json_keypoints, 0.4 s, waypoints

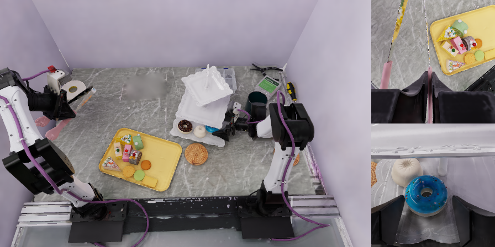R 353 -161 36, 29 93 -21, 95 -30 -1, 78. L 279 376 257, 47 -52 -72, -60 -78 17, 5. Camera -192 7 941, 52 -3 -85, -3 -100 2
{"right": {"points": [317.3, -272.6, 61.4, 306.1, -146.0, 36.4, 399.2, -175.6, 35.8]}, "left": {"points": [223.0, 438.1, 343.3, 271.3, 366.1, 259.3, 286.4, 385.8, 254.9]}}

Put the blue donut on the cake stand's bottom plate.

{"right": {"points": [324.4, -284.5, 95.4, 314.3, -157.8, 69.7, 407.9, -187.4, 74.9]}, "left": {"points": [223.2, 438.0, 343.1, 273.0, 368.0, 258.8, 285.0, 383.5, 255.3]}}
